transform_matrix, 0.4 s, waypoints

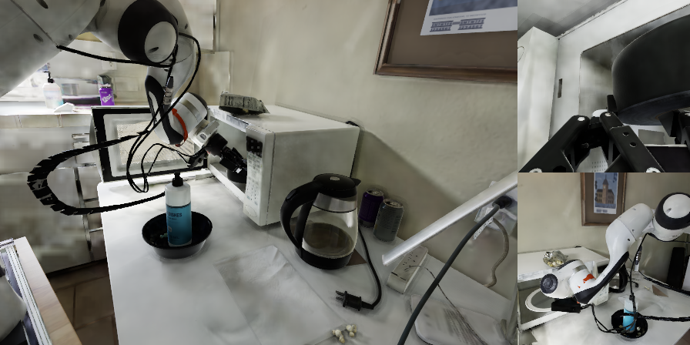R 708 104 122, 43 -67 -61, 84 54 0, 44. Camera 70 -513 465, 70 61 -36, 67 -74 7
matrix: -0.328 0.841 0.430 0.708 0.510 0.541 -0.669 0.104 -0.795 0.000 -0.606 0.122; gripper: 0.044

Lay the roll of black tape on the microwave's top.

matrix: -0.344 0.828 0.443 0.550 0.497 0.561 -0.662 0.147 -0.797 -0.008 -0.604 0.166; gripper: 0.006
